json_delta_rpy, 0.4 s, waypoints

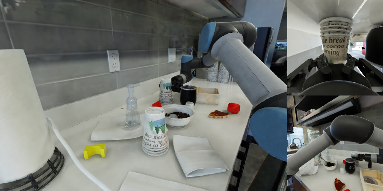R 646 -58 99, -15 99 -5, -99 -16 0, 71. Camera 74 542 316, 76 -57 -31, -61 -79 -4

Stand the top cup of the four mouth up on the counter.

{"arm": {"position": {"x": -1.0, "y": 1.3, "z": 117.3}, "rotation": {"roll": 0.3, "pitch": 0.4, "yaw": 0.0}}}
